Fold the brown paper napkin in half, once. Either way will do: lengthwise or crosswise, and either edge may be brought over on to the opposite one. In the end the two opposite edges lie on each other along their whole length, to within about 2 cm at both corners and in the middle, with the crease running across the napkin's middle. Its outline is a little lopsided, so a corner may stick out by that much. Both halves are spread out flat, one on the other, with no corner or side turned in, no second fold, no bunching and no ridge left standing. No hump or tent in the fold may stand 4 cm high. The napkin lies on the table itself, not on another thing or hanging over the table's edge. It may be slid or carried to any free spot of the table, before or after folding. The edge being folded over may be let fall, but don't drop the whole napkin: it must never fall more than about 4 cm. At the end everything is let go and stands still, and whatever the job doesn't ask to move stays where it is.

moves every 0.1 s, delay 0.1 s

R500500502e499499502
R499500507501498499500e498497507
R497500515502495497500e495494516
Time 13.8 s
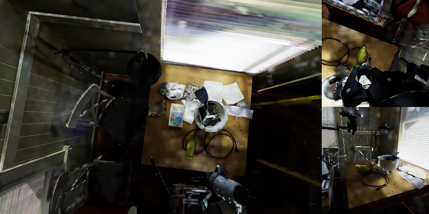C585 R555749165473596488407471479088e606661060

R494500526504491495500e491490528
R491501538505486493500e488487541
R487503549505482492500e484485555
R482506558505479492500e481485568
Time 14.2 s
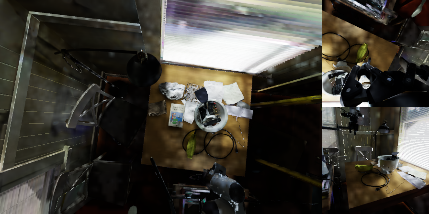C585 R554749170477597490408476471088e605660065

R476511567505475492500e478487579
R469516574505472492500e476492588
R462522579505470492500e474498596
R455529584505468494500e473506601
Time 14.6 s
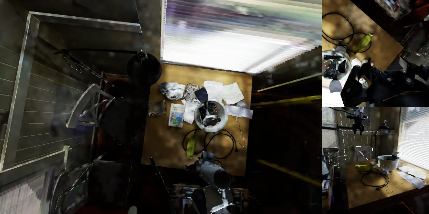C585 R547751187487599493416486448088e599657084

R448536586505466496500e472516605
R441543587505465497500e472526607
R435550585506464499500e472537607
R430556583505465502500e475548605
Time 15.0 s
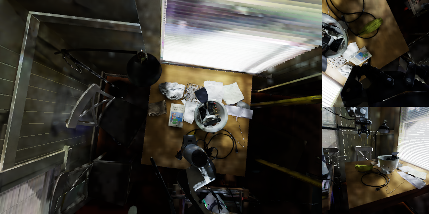C585 R533762209494600497437494423088e592660110

R430561581505466504500e477559601
R432565579505467506500e479568595
R435568575505469508500e481576588
R438571570506472510500e484583579
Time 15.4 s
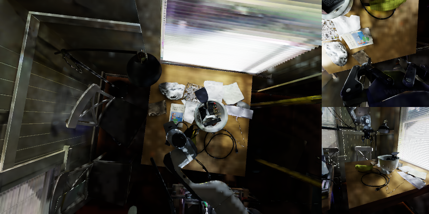C585 R513780229492600501467498406088e585674137

R444572566506475510500e486588570
R451573561506477511500e488591560
R458572556506480511500e489592550
R466571552507483510500e491591540
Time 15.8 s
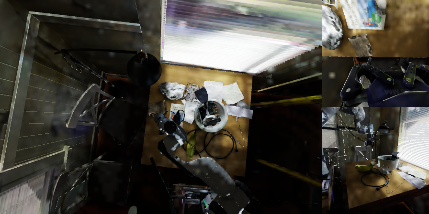C585 R497801244483599503492501400088e581696156

R474568547507486509500e492587531
R481564541507489509500e493582523
R488559536506491508500e494575516
R493552531506493506500e495567510
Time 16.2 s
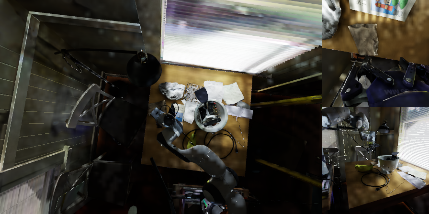C585 R490822254475597505506507400088e579718165

R496544527505494505500e495557506
R498533522505496504500e495546503
R498522518504497503500e495533501
R498511513503498502500e496521500
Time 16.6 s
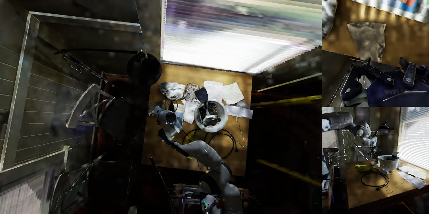C585 R490835259470595507510510401088e578732167

R498504510503498501500
R498501508503498500500
R498500507502498500500
R498501506
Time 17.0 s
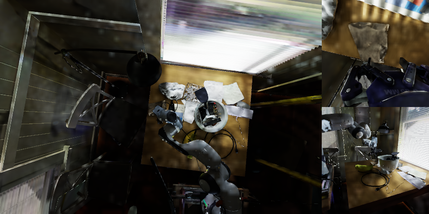C585 R490837261469595507510511401088e578735167

R498502505
R499503503
R499503501
hold
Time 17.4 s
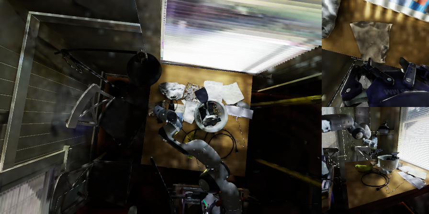C585 R489837262468594508512513401088e578736167

hold
hold
R502499500
R502499499
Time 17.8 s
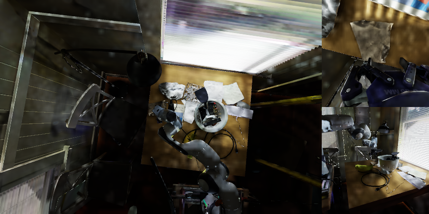C585 R489837262468594509512513402088e577737167

R501499499
hold
hold
hold
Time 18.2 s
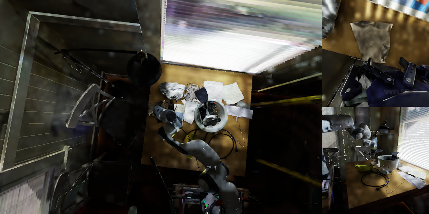C585 R489837262469595508512513402088e577737167

hold
R502502499500500500460
R504504498500500500460
R504505498500501500460
R506507498500501500465
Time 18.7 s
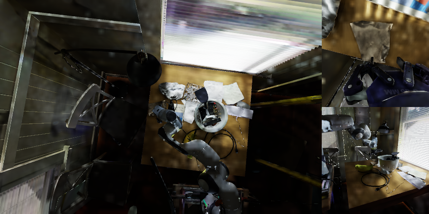C585 R489837262469595508512513402070e577737167

R508509497500501500476
R508509497501501500486
R508510497
R508510497
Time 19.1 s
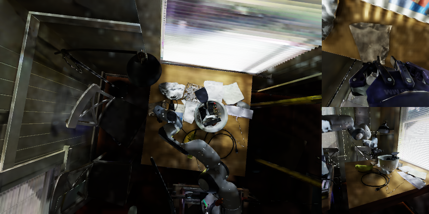C585 R490839262469595508512512401040e577738167

R507508498
R507509498
R507509497
R506508497
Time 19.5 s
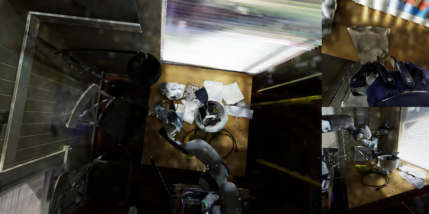C585 R492841262470595508512512401040e578738167

R507509497501502501500
R507509497
R507508498
R505509498
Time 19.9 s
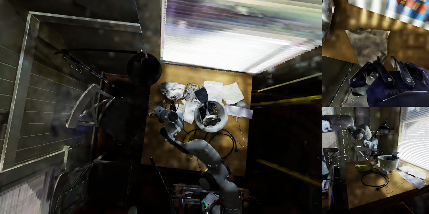C585 R493843261470595507512511401040e579738168

R504509498
R502510499
R502511499
R502511500
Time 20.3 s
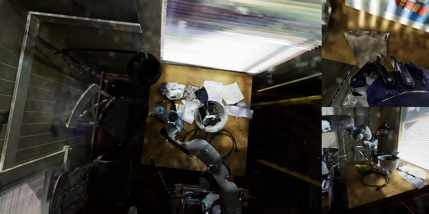C585 R494845261470595507511511401040e579739168

R502511501502502501500
R501511502503502501500
R501511503503501501500
R501511503503501501500
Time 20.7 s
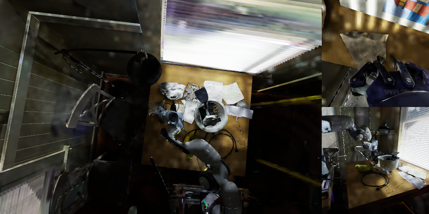C585 R494847260469595507511511401040e580740168

R500512503
R500512503
R500512503
R500500500500500500500
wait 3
R500500500500500500460
R500500500500500500460
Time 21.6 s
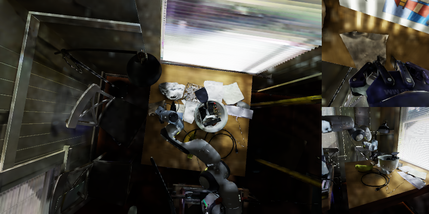C585 R494847260469595507511511401038e580740168

R500500500500500500463
R500501499500500500474
R500502498500500500484
R501502498500500500491
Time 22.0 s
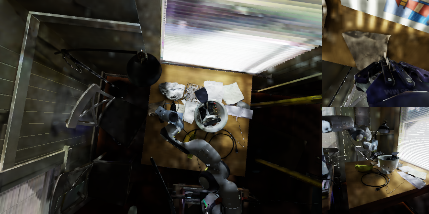C585 R494847260469595507511511401009e579740168

R501502499500500500491
R501501499500500500491
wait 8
R500493495500501500491
R500486490501502501491
R499474480501504501491
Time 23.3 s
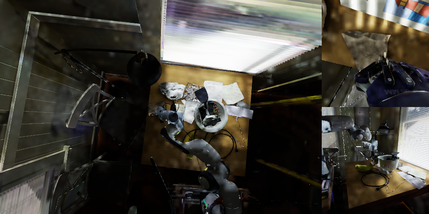C585 R494847260469595508512512401009e580739168

R499462470500506501491
R499456455500507500491
R499454442500507499491
R502462428500506498491
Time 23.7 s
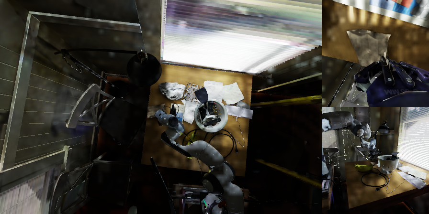C585 R491841253467594510507513401009e583729168

R504470418500506497491
R510477413501504497491
R514479411501503498491
R518474414
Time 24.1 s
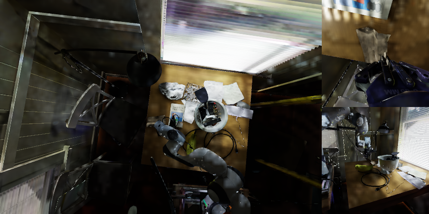C585 R491836232468594510502511401009e585711164

R518468417
R515460427
R510455435503500498491
R505454448503500498491
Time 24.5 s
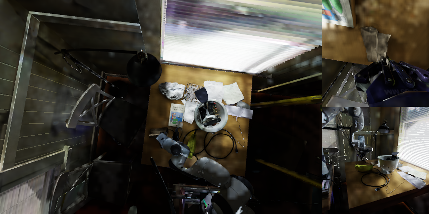C585 R497832209469594509501510401009e586696157

R500454459503499499491
R497458476503499499491
R493462488
R491469507
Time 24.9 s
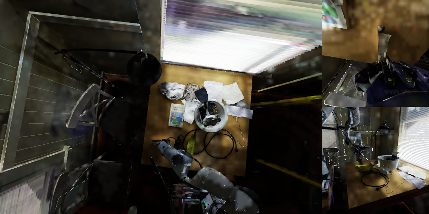C585 R499823199470595511501512401009e586684149

R491475520
R489488529
R486499535
R481514535500497501491
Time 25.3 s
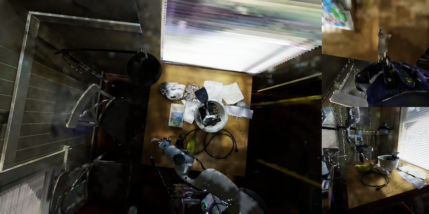C585 R501818204471595512499513401009e589683149

R478527535500497502491
R477533537500497502491
R475535540500497502491
R474528539501496502491
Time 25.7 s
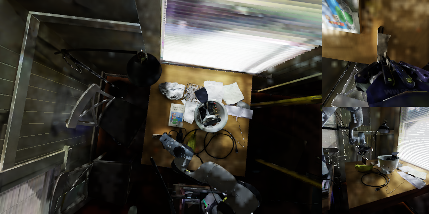C585 R502826213471595512498512401009e589690154

R474522538502496501491
R475513531502497501491
R476507525502497500491
R478501517502497500491
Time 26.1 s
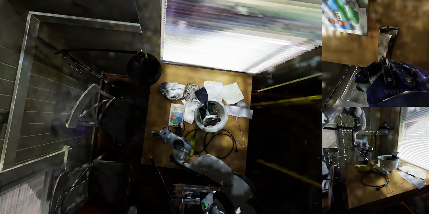C585 R501834222470595511499511401009e588700160

R479497512502497500491
R481497502502497500491
R483499494502497500491
R484505487502497500491
